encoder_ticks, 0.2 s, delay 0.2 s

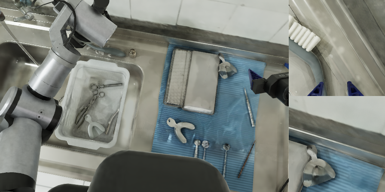R joints -18 -47 -27 -131 -61 92 -83, 433 -319 316, 75 22 -62, 28 -96 0, 103. L joints -62 29 -21 -77 19 103 9, 551 242 188, 39 32 -87, 79 -59 14, 25. Camera 135 -4 935, 28 3 -96, 11 -99 0
1845,1510,1736,561,1357,3095,1106,103,1346,2378,1807,1177,2260,3221,2145,25

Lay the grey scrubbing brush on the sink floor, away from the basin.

1845,1510,1736,561,1357,3095,1106,103,1253,2392,1764,1292,2427,3263,1953,26
